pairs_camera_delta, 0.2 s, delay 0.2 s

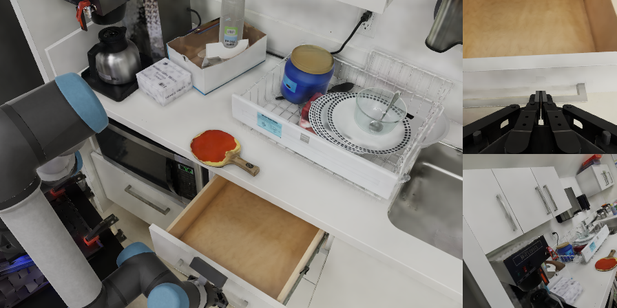R -40 364 1117, 32 21 92, 80 45 -38, 1. Camera 1016, 0 -66 -75

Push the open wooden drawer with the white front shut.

position x=+13 y=-14 z=+14 rotation rx=+0.6 ry=-0.7 rz=-2.7 grip=-1
